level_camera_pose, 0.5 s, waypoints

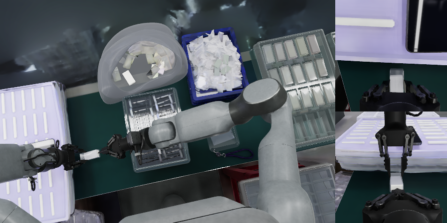R -260 1170 75, -80 56 -19, -23 0 97, 0. L -314 1178 62, 36 93 8, -21 0 98, 31. Camera 1231, 0 98 20, 100 0 0
R435793269420556481477500597000 L421794266536593508479500598031

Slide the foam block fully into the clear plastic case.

R430794268420556482477500597000 L421795266536593508479500598019
